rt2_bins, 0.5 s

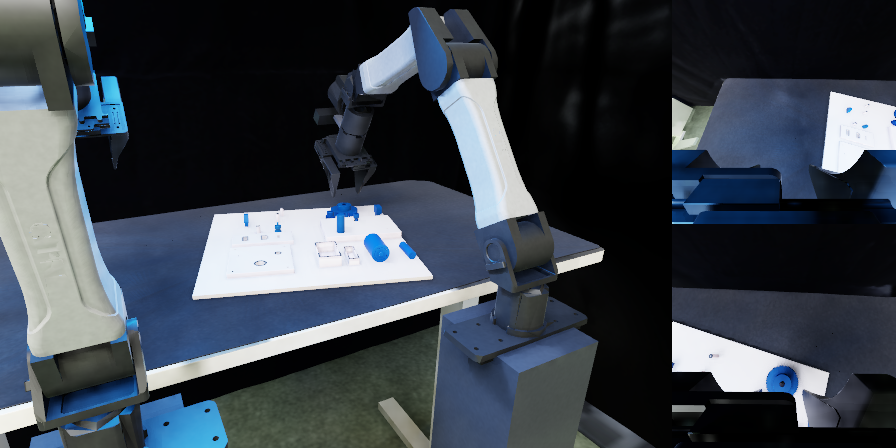R 503 -244 64, 52 0 -85, 2 -100 1, 60. L 329 249 209, 71 0 -70, 2 -100 1, 74. Camera -364 195 344, 85 -40 -35, -43 -90 -1

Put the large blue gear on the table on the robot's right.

0 132 128 122 127 127 126 50 128 128 128 128 128 128 0
